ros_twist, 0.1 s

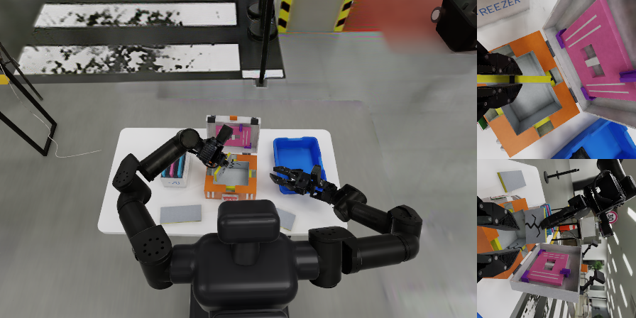R 420 -165 224, 50 84 -20, 85 -52 -6, 31. L 490 60 193, 29 -18 -94, -54 -84 0, 13. Camera -129 30 1339, 49 -3 -87, -3 -100 2

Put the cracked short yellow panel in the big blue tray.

right_twist: {linear: {x: 0.000, y: 0.000, z: 0.000}, angular: {x: 0.00, y: 0.00, z: 0.00}}
right_gripper: {position: 0.032}
left_twist: {linear: {x: 0.003, y: -0.002, z: 0.008}, angular: {x: 0.00, y: 0.00, z: 0.00}}
left_gripper: {position: 0.000}
